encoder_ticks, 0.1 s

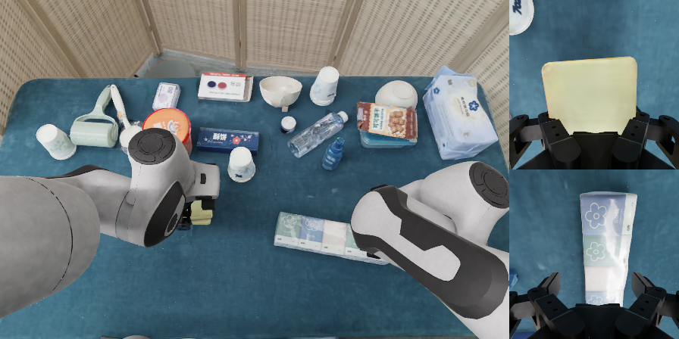R joints 9 -14 -9 -166 22 151 30, 346 -223 111, 2 22 -98, -100 7 0, 85. L joints -10 -2 0 -162 1 159 27, 360 180 70, -2 1 -100, -99 -12 1, 63. Camera 159 8 857, 37 3 -93, 10 -99 1
2152,1887,1945,163,2299,3767,2388,85,1929,2023,2044,209,2057,3852,2351,63

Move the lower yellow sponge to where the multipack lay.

2173,1903,2025,226,2257,3739,2536,85,1933,1969,2056,89,2050,3926,2418,24
